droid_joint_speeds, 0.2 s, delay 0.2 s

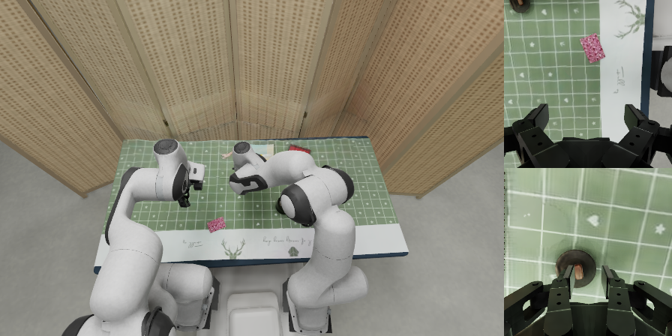R joints 9 29 21 -119 -19 145 79, 501 40 63, -1 -2 -100, -99 -17 1, 31. L joints 0 -41 0 -154 0 112 44, 323 251 317, -2 0 -100, -100 -1 2, 85. Camera -87 -7 1261, 49 1 -87, 3 -100 0

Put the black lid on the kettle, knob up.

[0.02, 0.05, -0.03, 0.01, -0.02, 0.04, 0.01, 0.63, 0.00, 0.00, 0.00, 0.00, 0.00, 0.00, 0.00, 0.00]
